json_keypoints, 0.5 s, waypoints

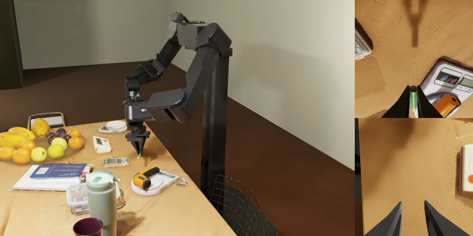R 403 -144 131, 8 42 -91, 100 1 9, 29. L 461 192 86, -4 16 -99, -87 48 12, 9. Base. Camera 834 1704 817, -32 -88 -34, -94 34 0
{"right": {"points": [393.1, -194.4, 239.5, 378.2, -144.5, 128.6, 427.0, -144.2, 133.0]}, "left": {"points": [466.0, 172.6, 203.9, 448.4, 199.2, 87.3, 473.9, 185.1, 83.9]}, "base": [0.0, 0.0, 0.000]}

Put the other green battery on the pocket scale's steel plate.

{"right": {"points": [393.1, -194.4, 239.4, 377.6, -144.5, 128.5, 427.6, -144.2, 133.0]}, "left": {"points": [549.7, 76.9, 211.9, 544.8, 96.0, 93.0, 565.3, 86.4, 92.8]}}
